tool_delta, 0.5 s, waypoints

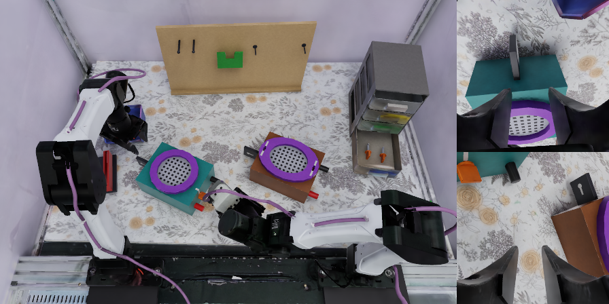R 16 867 343, -35 51 79, 68 -44 58, 27. L -278 852 516, -6 99 8, 47 -5 88, 41. Camera 972, -1 87 50, 100 2 0

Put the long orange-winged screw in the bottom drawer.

R509396504499521494501 L497491504505498499498
